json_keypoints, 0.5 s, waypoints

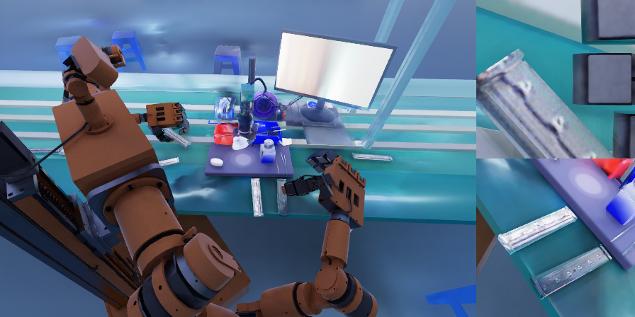R 408 -306 264, -46 54 -70, -78 12 61, 114, tips -129 -32 146, -226 -161 109, -204 -194 106, -176 -220 93. L 291 417 17, -2 32 -95, 90 42 12, 23, tips -132 62 127, -139 110 120, -91 113 118, -69 138 108. Camera 9 -557 845, 40 56 -72, 82 -58 0
{"right": {"points": [462.9, -371.8, 347.7, 460.0, -314.7, 222.7, 355.1, -298.2, 304.5], "thumb": [-129.1, -31.8, 146.3], "index": [-225.7, -161.4, 109.2], "middle": [-203.6, -194.2, 105.7], "ring": [-175.9, -220.2, 93.0]}, "left": {"points": [293.2, 378.8, 131.0, 310.2, 425.6, 19.7, 271.7, 407.8, 14.6], "thumb": [-132.3, 61.9, 127.0], "index": [-138.8, 109.6, 120.1], "middle": [-91.3, 113.3, 118.4], "ring": [-68.9, 138.5, 107.8]}}

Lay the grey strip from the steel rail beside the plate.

{"right": {"points": [462.9, -371.9, 347.9, 460.1, -314.8, 222.9, 355.2, -298.3, 304.7], "thumb": [-129.3, -32.2, 146.0], "index": [-225.4, -161.2, 109.4], "middle": [-203.3, -194.0, 105.8], "ring": [-175.6, -220.0, 93.2]}, "left": {"points": [293.0, 379.3, 157.3, 309.5, 424.9, 45.6, 272.2, 407.8, 40.8], "thumb": [-131.9, 61.7, 127.3], "index": [-138.6, 109.6, 120.4], "middle": [-91.2, 113.2, 118.3], "ring": [-69.7, 139.3, 108.1]}}
